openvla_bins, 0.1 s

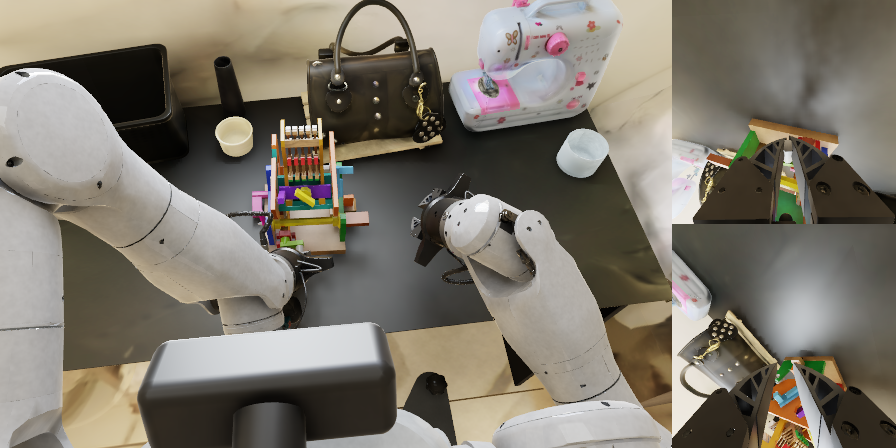R 135 -20 842, -22 -13 97, -45 89 2, 21. L -62 64 895, 19 -9 98, -96 18 20, 13. Camera 856, 0 -51 -86

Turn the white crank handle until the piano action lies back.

128 128 128 128 128 128 60 125 131 133 128 128 128 24
